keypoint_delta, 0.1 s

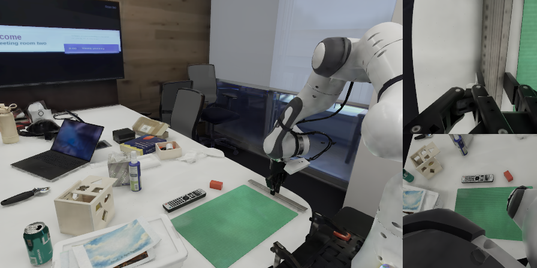R 354 637 1006, 1 100 -1, -79 1 -62, 30. Camera 662, 1 34 94, 100 -2 0

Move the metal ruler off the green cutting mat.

R498505509475501483522501520
